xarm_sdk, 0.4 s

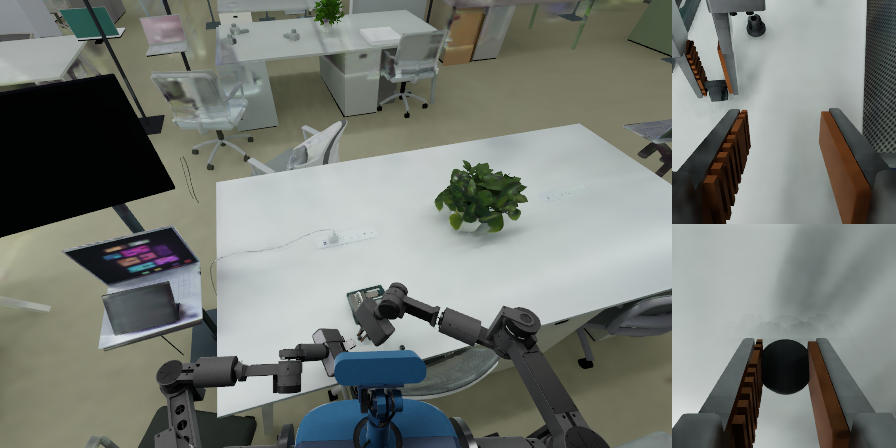R 394 -24 35, -9 33 -94, -86 -50 -10, 16. L 324 11 94, 26 -63 -73, -92 -38 0, 27. Camera -41 78 1137, 67 -2 -75, -3 -100 0
right.set_servo_cartesian([394.2, -24.2, 34.8, -174.1, 19.2, -57.7])
right.set_gripper_position(201)
left.set_servo_cartesian([324.2, 11.3, 94.2, -179.9, -42.9, -67.5])
left.set_gripper_position(338)

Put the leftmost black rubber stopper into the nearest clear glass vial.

right.set_servo_cartesian([397.0, -24.6, 52.4, -166.9, 9.6, -43.5])
right.set_gripper_position(188)
left.set_servo_cartesian([323.9, 11.3, 93.9, -179.9, -42.9, -67.5])
left.set_gripper_position(336)
